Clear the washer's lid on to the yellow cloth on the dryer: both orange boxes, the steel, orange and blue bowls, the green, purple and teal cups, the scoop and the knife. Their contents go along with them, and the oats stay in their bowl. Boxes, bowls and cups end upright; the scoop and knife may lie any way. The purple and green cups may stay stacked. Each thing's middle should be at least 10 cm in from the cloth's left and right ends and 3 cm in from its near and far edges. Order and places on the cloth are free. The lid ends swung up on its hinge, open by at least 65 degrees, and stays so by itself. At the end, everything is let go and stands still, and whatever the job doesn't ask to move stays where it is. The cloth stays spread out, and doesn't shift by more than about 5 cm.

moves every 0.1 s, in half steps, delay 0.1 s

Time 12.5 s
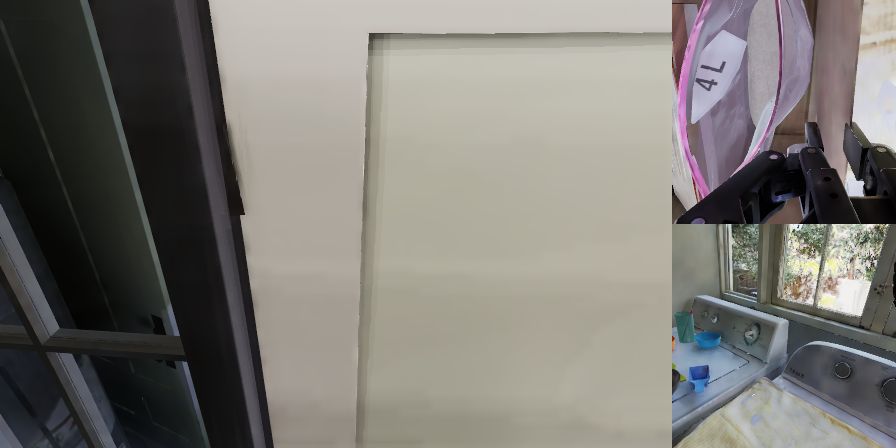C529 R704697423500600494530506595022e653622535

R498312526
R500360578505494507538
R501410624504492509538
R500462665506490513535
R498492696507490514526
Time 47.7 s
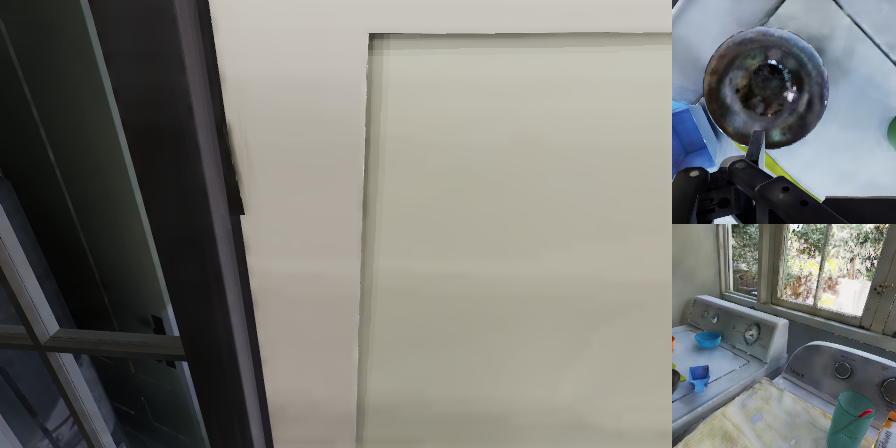C529 R694717610497600500441499581088e589602588

R465522660500498493500
R473526650501498494500
R487528621
R499530596
R512520567
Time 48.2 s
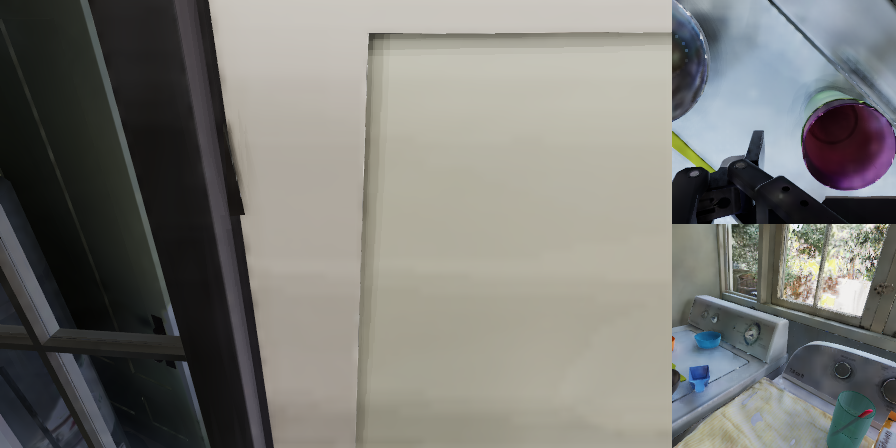C529 R684722635500600498439501580088e589602588

R518512546
R520504535
R522498531
R521496530
R521496530505498497500
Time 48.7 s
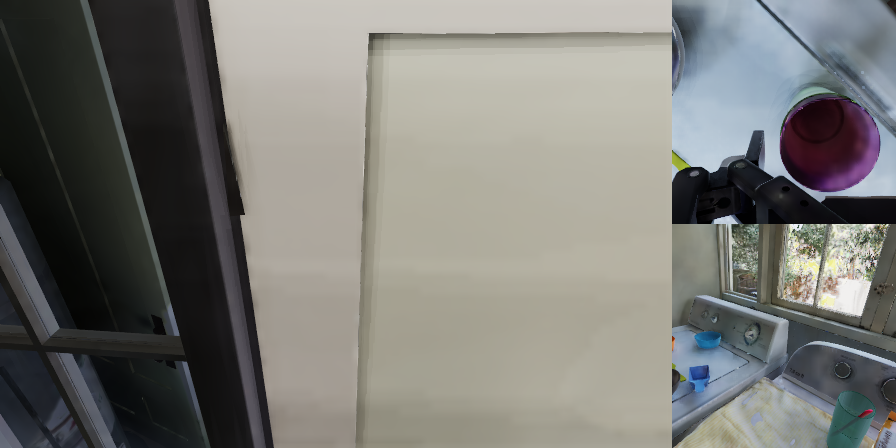C529 R683724638499600498440501580088e593601589

R516498523
R510500515
R506502505
R504502499
R503500498
